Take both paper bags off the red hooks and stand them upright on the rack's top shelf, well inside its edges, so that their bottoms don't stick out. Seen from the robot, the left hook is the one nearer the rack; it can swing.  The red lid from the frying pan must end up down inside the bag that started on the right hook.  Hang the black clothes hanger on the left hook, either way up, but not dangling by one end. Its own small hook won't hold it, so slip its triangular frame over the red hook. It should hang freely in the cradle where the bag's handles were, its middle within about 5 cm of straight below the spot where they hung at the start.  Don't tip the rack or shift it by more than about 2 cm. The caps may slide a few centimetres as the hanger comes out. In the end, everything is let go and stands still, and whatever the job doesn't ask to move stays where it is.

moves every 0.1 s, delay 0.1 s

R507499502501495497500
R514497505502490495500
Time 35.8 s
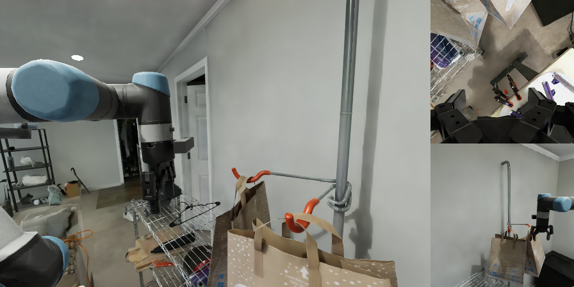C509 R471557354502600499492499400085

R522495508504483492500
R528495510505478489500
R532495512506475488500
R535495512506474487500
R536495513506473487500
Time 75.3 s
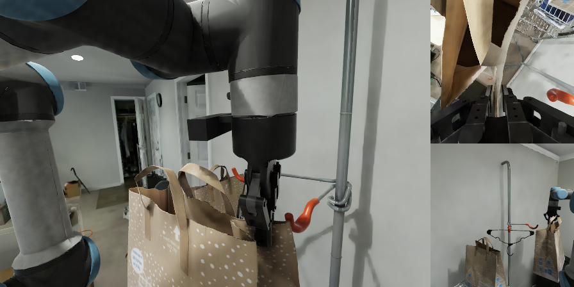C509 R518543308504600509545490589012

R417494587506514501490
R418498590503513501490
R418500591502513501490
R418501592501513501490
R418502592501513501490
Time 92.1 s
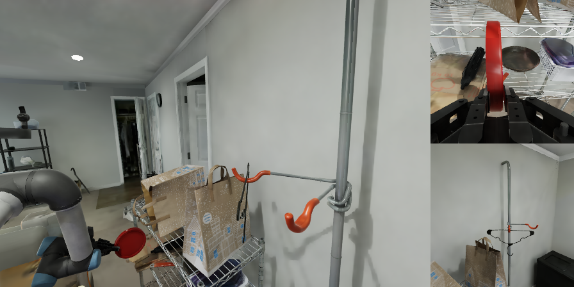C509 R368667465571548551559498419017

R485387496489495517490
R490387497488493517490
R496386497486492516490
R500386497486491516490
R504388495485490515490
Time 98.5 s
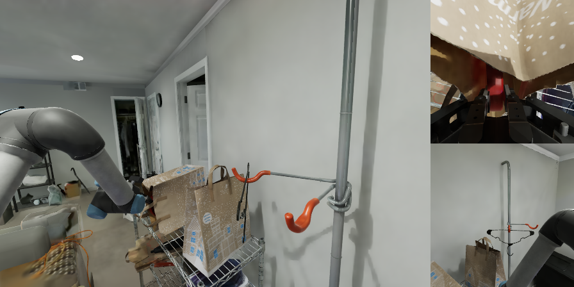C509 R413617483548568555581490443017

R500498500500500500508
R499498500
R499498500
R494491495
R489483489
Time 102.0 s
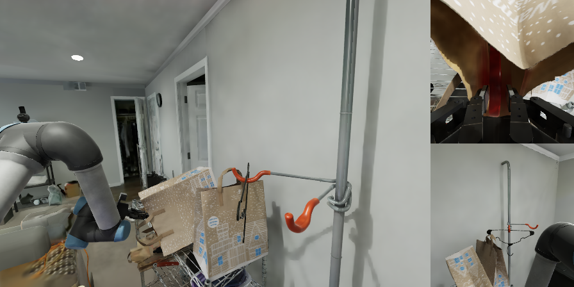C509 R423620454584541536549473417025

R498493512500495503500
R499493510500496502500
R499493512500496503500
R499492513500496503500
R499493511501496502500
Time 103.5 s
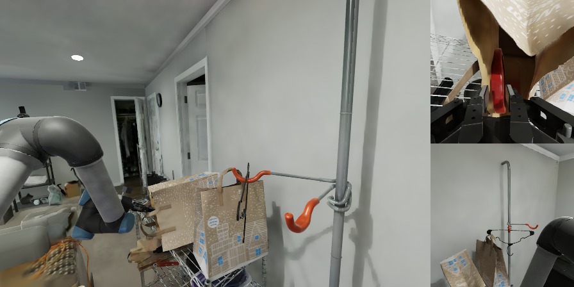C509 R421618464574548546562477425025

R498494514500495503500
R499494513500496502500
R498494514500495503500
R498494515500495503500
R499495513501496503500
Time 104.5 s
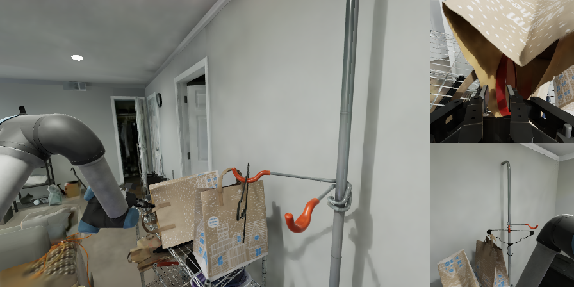C509 R420616471567553553570481431025

R498495513500495503500
R498495513501495503500
R499495514501495503500
R499496513501496502500
R499496513501496502500
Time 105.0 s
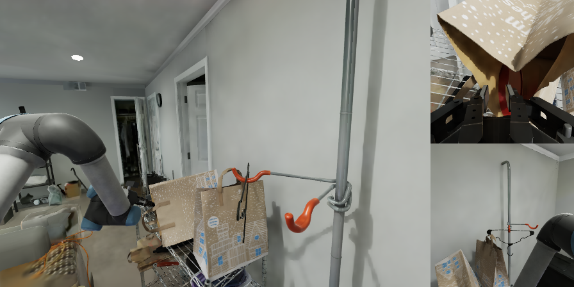C509 R419616475562555556574483435025

R499496512500496502500
R499496511500496502500
R499497510500496502500
R499497510500497502500
R499496509500497502500
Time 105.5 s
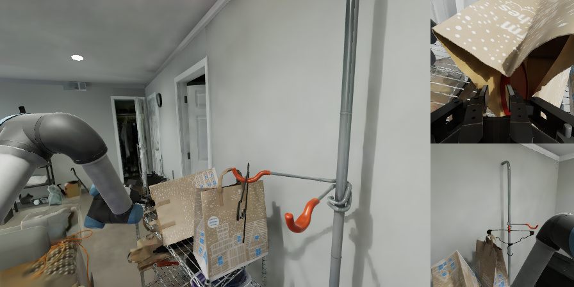C509 R418616478558556558577484438025

R499496508501497502500
R500496508501498502500
R500496507501498501500
R500496507501498501500
R500496506
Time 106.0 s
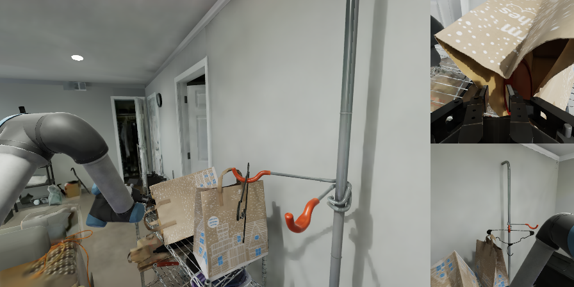C509 R418615480556557560579486440025

R500497505
R500497505500498501500
R500498505
R500498505
R500497505500498501500
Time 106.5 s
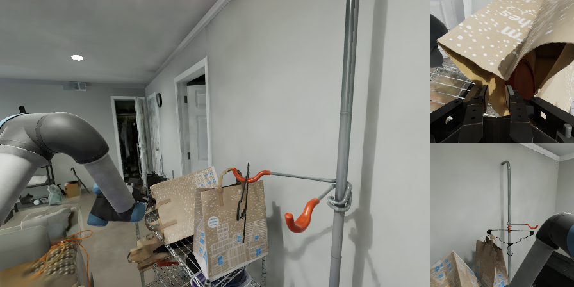C509 R418615482554558561580487442025

R500497505
R500497505
R500497505500498501500
R500496505
R500497504
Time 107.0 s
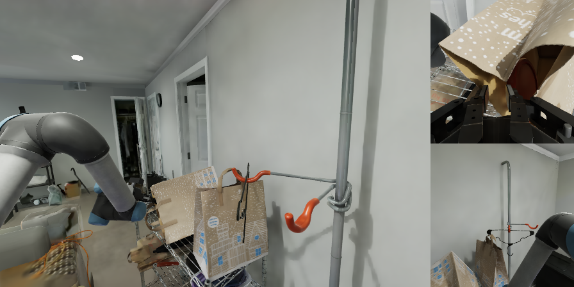C509 R418615483553559562581487443025

R500496503
R500496502
R501496502
R501496502
R501497501
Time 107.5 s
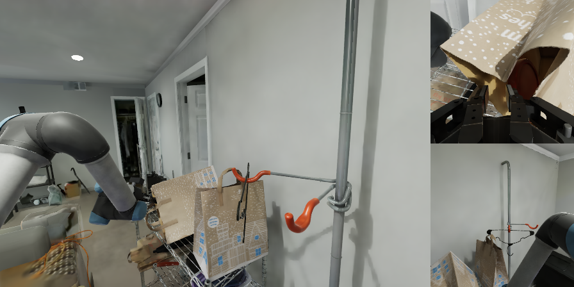C509 R418615483552559562582487444025

R500498501
hold
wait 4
R503498495503500502500
R506496491505500504500
R508494487507500505500
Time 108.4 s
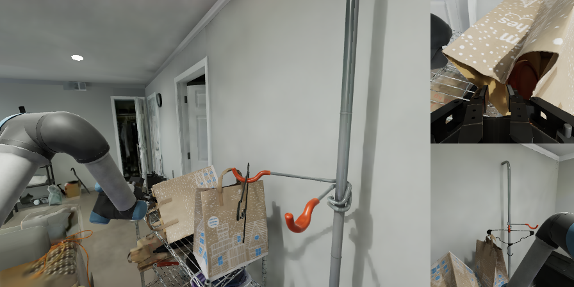C509 R418614484552559563582488444025

R510493485508500506500
R511493483509500507500
R511493482510500507500
R512493482510500507500
R512493482510500507500
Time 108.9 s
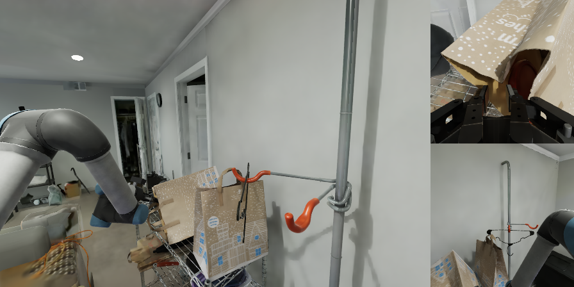C509 R421612480548556568582498443025

R512493481510500507500
R512494481510500507500
R512494481509500507500
R512495481509500507500
R512495481509499507500
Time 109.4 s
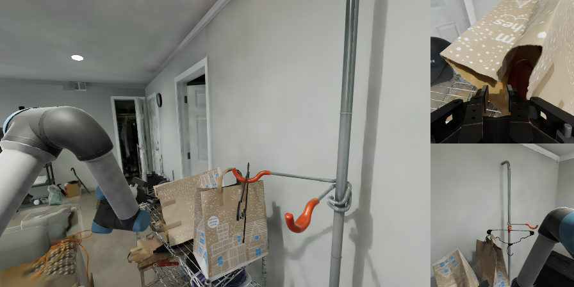C509 R424610474544552573582510444025

R512496481510499507500
R512496481510500507500
R513497480510500507500
R513498480510500508500
R513499480509500508500
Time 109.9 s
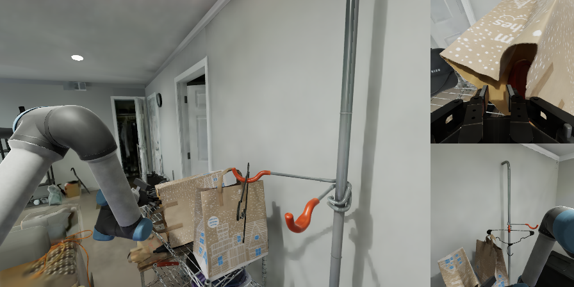C509 R428608469540547579581522446025

R509501484507500506500
R506502489504500504500
R503504493502500502500
R501504496
R501505497
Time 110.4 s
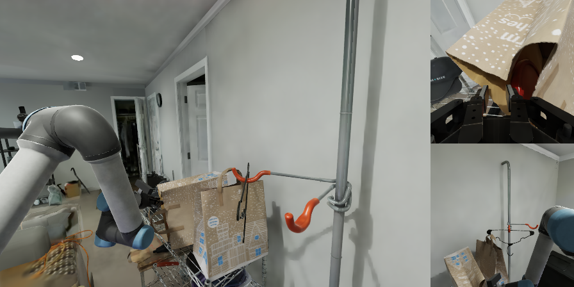C509 R431606465538543582580530448025

R500505498
R500505498
R500504499
R500503499
hold
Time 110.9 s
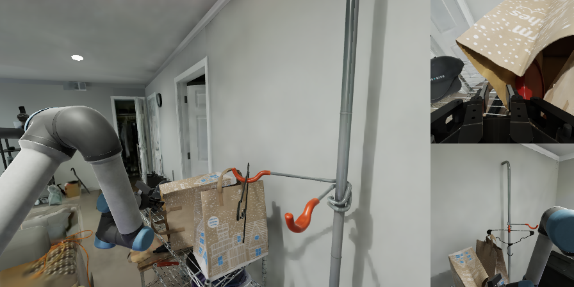C509 R431607465538543582580530448025

hold
hold
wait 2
R497494495500500500506
R495490489500500500506
R492486484500500500506
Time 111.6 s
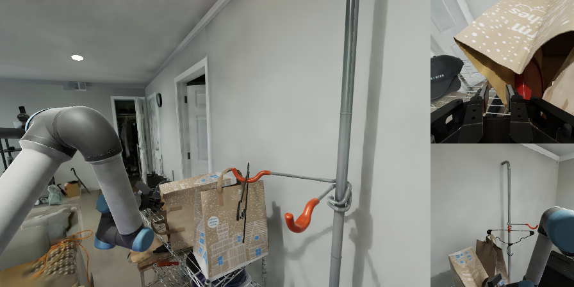C509 R431608464538544582580530448025

R490483480500500500506
R488482477
R487481475500501499500
R483488475497505494500
R479495476495510489500
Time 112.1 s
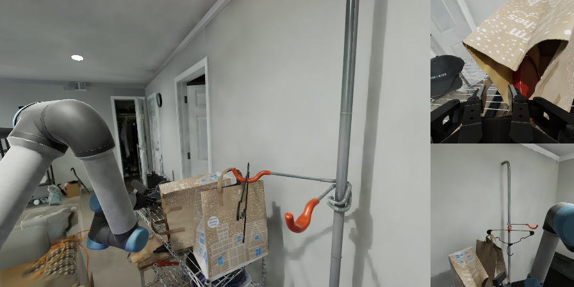C509 R428604458538544581579530447031

R477504479492514484500
R475510481490517480500
R475516483488519478500
R475519485488519477500
R475522486487520477500
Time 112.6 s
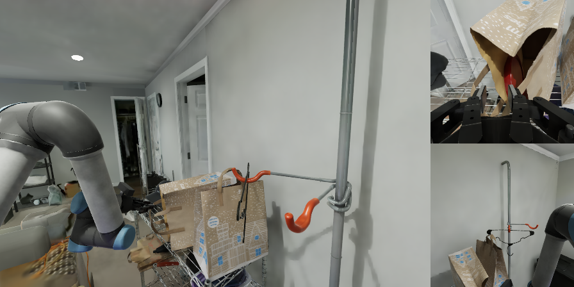C509 R422606452556543571574512434031

R475525486487520477500
R477531487487520477500
R479537487487520477500
R485545490488518478500
R491551492489516480500
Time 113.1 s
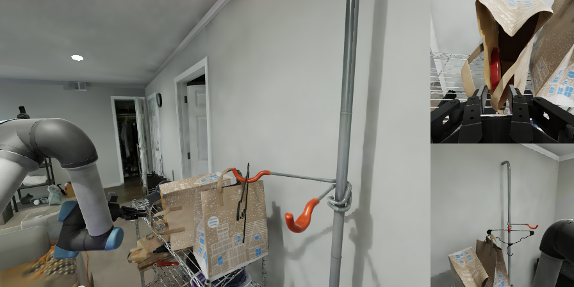C509 R416614448579535551558486420031

R498556495490513484500
R503559497492510487500
R507561499493508490500
R510561500493507492500
R515558500494506493500
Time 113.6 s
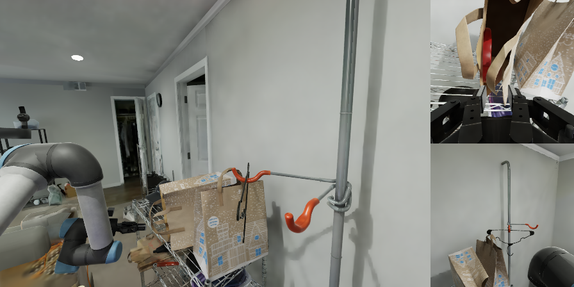C509 R416631446590525536543470415031

R520555499494506493500
R529546499495505494500
R536537498496504495500
R541525497497502497500
R545516496498501498500
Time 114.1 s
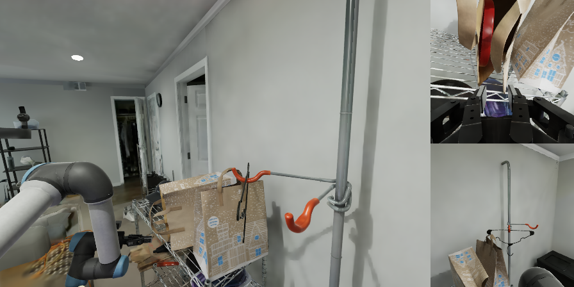C509 R423646446593521530536462415031

R545509496
R545504497
R534502498
R523500499
R513500499
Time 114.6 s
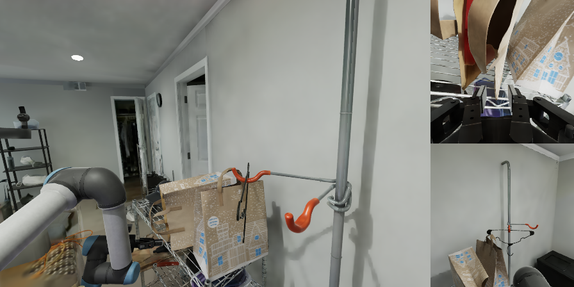C509 R436649445593521529535461415031

R506500500
R503500500
hold
hold
hold
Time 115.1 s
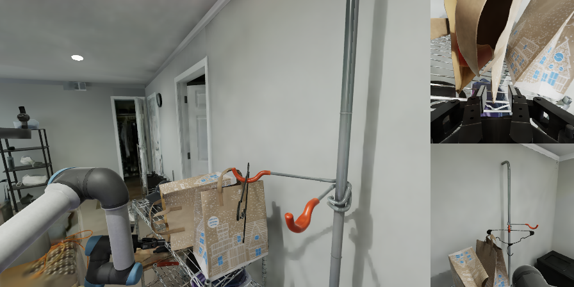C509 R438649445593520529535461415031

hold
R506503504500501499500
R513506508
R519508509500502498500
R523508510501503498500
R525507509501503498500
R525506508501503498500
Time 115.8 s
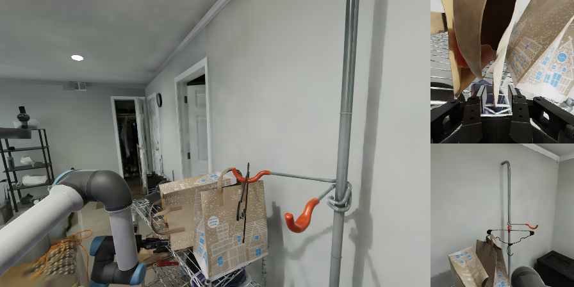C509 R442651447594519528533460415031

R525505507501503498500
R525505507501503498500
R519503505
R513502503
R507501502
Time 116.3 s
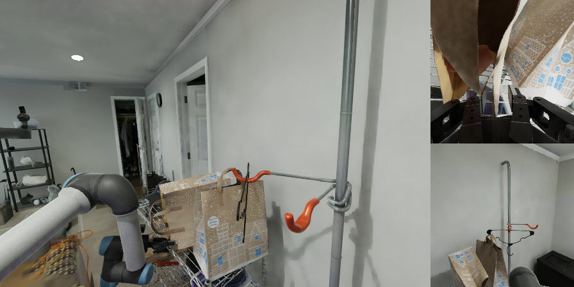C509 R449652449595517525530460413031

R503501501
hold
hold
hold
hold
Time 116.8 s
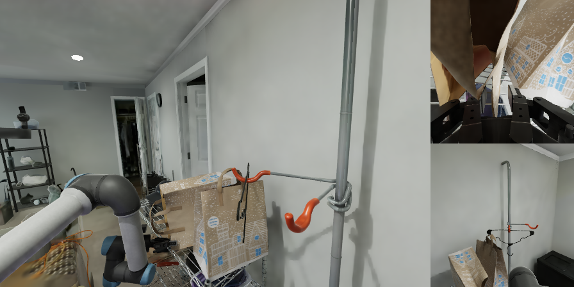C509 R451653450595517525529461413031

hold
R500500499500500500469
R500500499500500500469
R500500499499500500469
R500500499
R500500500499500500482
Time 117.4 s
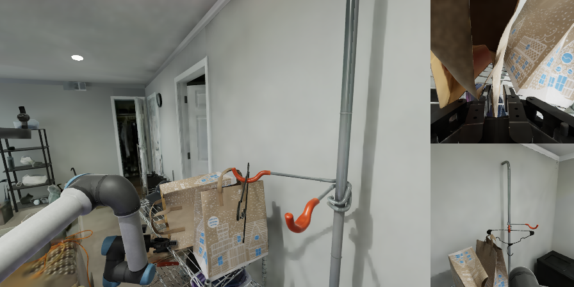C509 R451653450595517525529461413015

R500499500500500500488
R500499500500500500488
R500499500500500500488
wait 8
R500492500498499502490
R500485500497499504490
R501478499496499506490
R501472499496499508490
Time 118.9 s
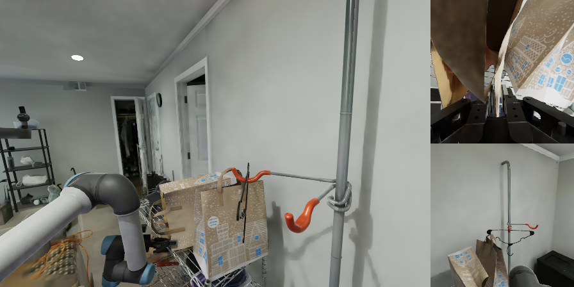C509 R451652449595518525530459414012

R502468499495498509490
R502466499495498510490
R502464499495498510490
R501463499495498511490
R501461498495499512490
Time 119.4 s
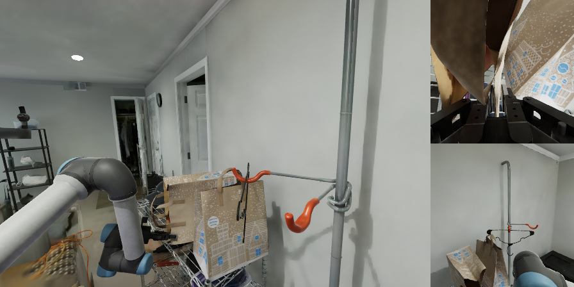C509 R451643449593528525535457417012

R501460498495499512490
R500459499495499513490
R499458499495499513490
R496457501495498513490
R494456502495498514490
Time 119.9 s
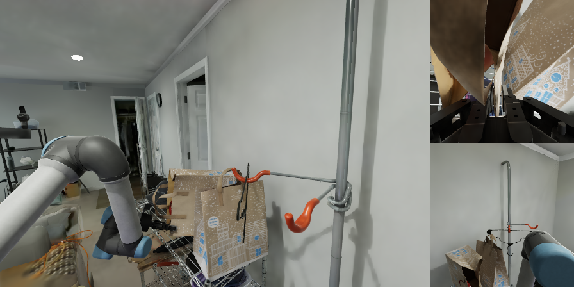C509 R451632448588541524542457420012

R491450505494498516490
R488445507492498518490
R484436510490498521490
R481430512488497523490
R480427515487497526490
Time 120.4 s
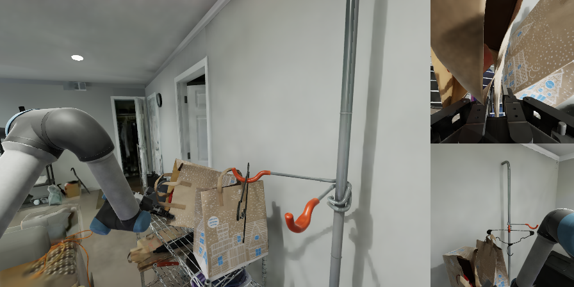C509 R448618450579558522551459425012

R480426516486497527490
R482428518486497528490
R484431520485497528490
R486435522485497528490
R488439524484497527490
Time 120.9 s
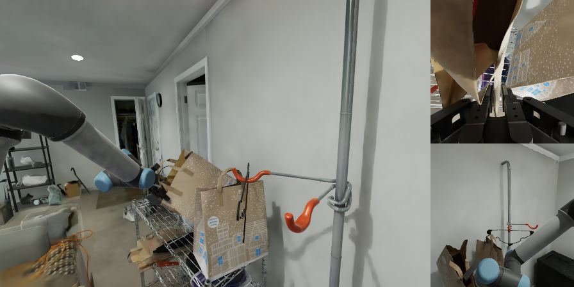C509 R443599456559580513565463433012

R491444527484497527490
R492449529483497527490
R495454532483496527490
R497460535482496527490
R500468539482496527490
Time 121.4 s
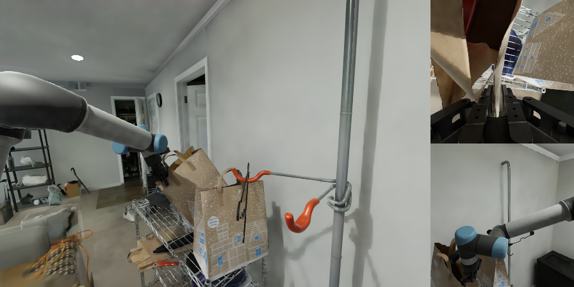C509 R440583464533594498576472442012

R502473542481496526490
R503481545481497526490
R504486547481497525490
R503497539484497520490
R503506530488498516490
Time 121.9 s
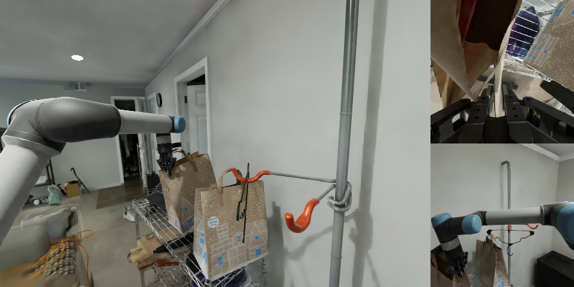C509 R440576477507598479585483449012

R502508519492499510490
R501507511496499506490
R501504506498500503490
R500502503
hold
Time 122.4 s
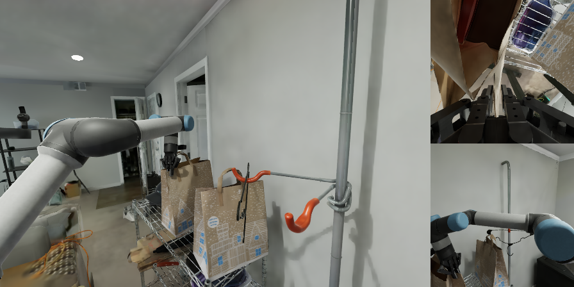C509 R441578483497596471587488452011

hold
hold
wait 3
R498494496499500501490
R495488493498500502490
R492482488496500504490
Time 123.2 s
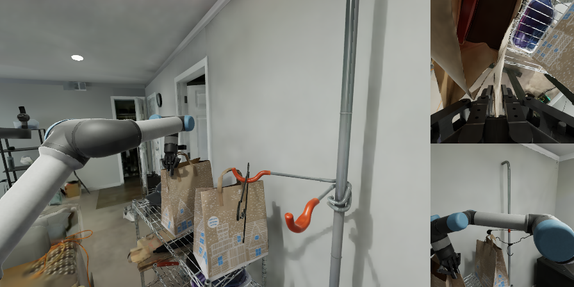C509 R440578483497596471587488452011

R490477485496500505490
R485472479494500508490
R481468474492500510490
R478464469491500511490
R475462466490500512490
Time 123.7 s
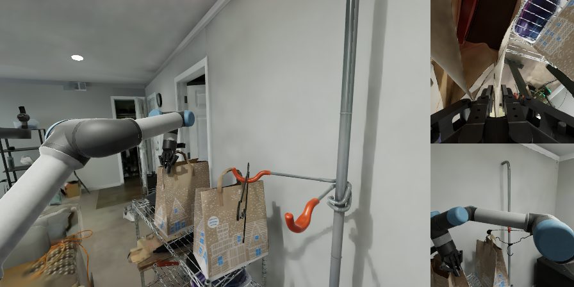C509 R437572478490593465587491452011

R474463464490500513490
R473463463489500513490
R473464462489500514490
R472465462489500514490
R473468463490500513490
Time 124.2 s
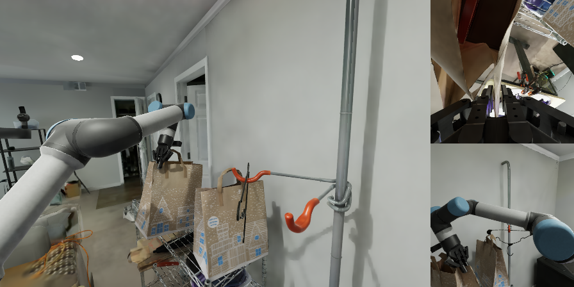C509 R429563467478586454588497453011

R474470464490500513490
R481476473493500509490
R487482482496499506490
R493487489498499503490
R496491494
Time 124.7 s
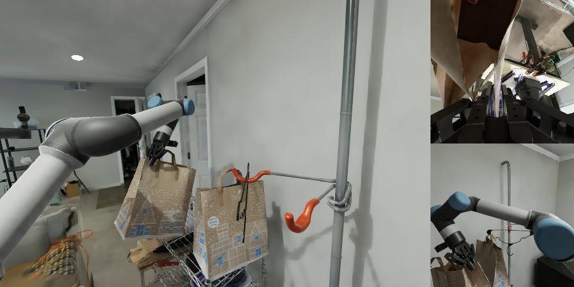C509 R423556459468578446588503453011

R498493496
R499494498
R499494499
R499496499
R499497500
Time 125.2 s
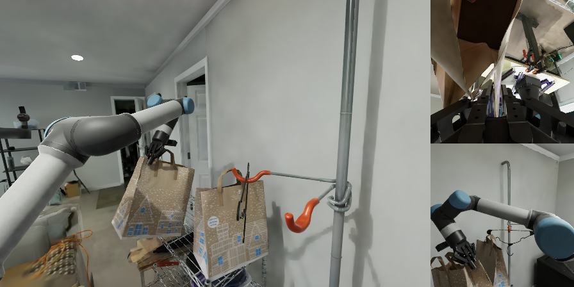C509 R422555457468578446588504453011

hold
hold
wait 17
R507506508503500497490
R513511516505501494490
R520518525508501491490
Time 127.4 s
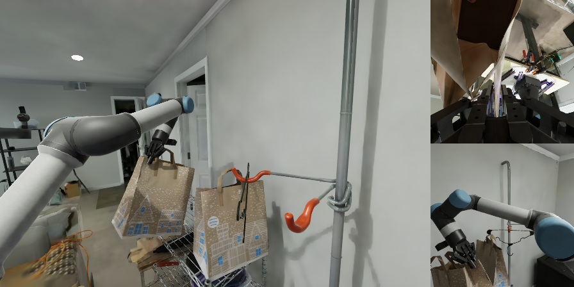C509 R422555458469578446588503453011

R524522532510501488490
R527527536512500487490
R529530538512500486490
R529532539512500485490
R528534538512500485490
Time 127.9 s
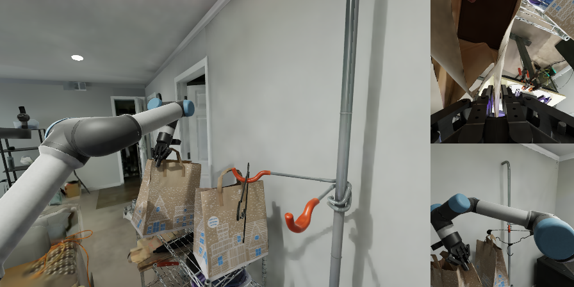C509 R429561467478587455588498453011

R527535537512500486490
R526536536511500486490
R523533532510500488490
R521530529509500489490
R515526521506500492490
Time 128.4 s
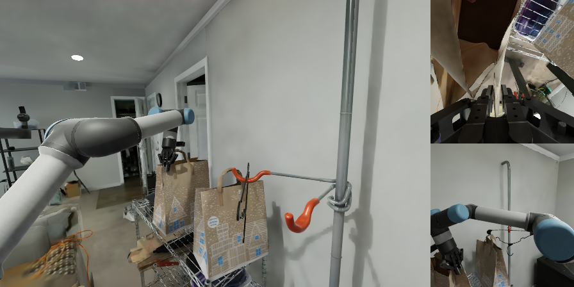C509 R438571479492594467587491452011

R510523514504500495490
R505517508502500497490
R502512504
R501507501
R500504500
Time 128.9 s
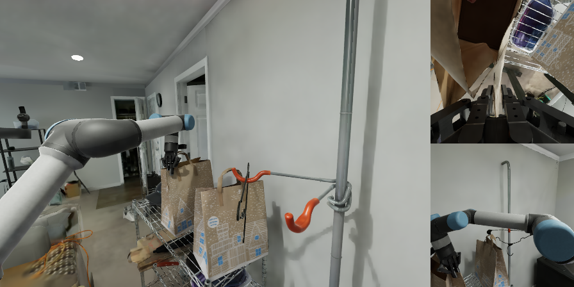C509 R441577483497596471587488452011

R500503500
hold
hold
hold
hold
R499500499500500500520
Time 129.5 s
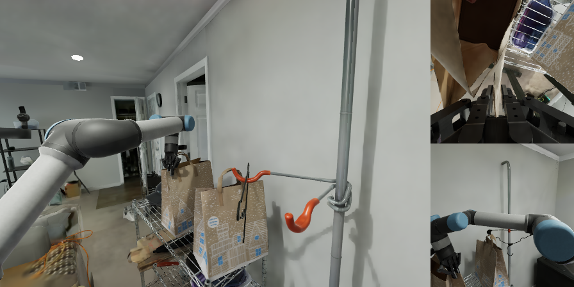C509 R441578483497596471587488452011

R499500499500500500520
R499499499500500500520
R499499499500500500520
R499498500500500500513
R499497500
